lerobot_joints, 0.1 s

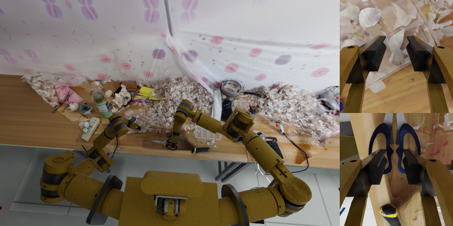R joints -15 100 23 -50 61 96 -15, 359 -1 50, 3 6 -100, 100 -9 2, 26. L joints 49 86 -56 -102 -17 115 -33, 475 261 22, 34 -12 -93, -36 -93 -1, 33. Camera -93 6 1202, 51 2 -86, 7 -100 1
{"right_j1.pos": -15.0, "right_j2.pos": 100.3, "right_j3.pos": 23.0, "right_j4.pos": -50.1, "right_j5.pos": 61.0, "right_j6.pos": 96.4, "right_j7.pos": -14.9, "right_grip.pos": 28, "left_j1.pos": 48.7, "left_j2.pos": 85.6, "left_j3.pos": -55.6, "left_j4.pos": -101.6, "left_j5.pos": -17.4, "left_j6.pos": 115.2, "left_j7.pos": -33.2, "left_grip.pos": 36}

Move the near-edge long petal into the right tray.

{"right_j1.pos": -17.2, "right_j2.pos": 100.7, "right_j3.pos": 22.0, "right_j4.pos": -50.3, "right_j5.pos": 60.0, "right_j6.pos": 94.8, "right_j7.pos": -14.5, "right_grip.pos": 25, "left_j1.pos": 48.8, "left_j2.pos": 85.7, "left_j3.pos": -55.6, "left_j4.pos": -101.6, "left_j5.pos": -17.2, "left_j6.pos": 115.3, "left_j7.pos": -33.6, "left_grip.pos": 27}
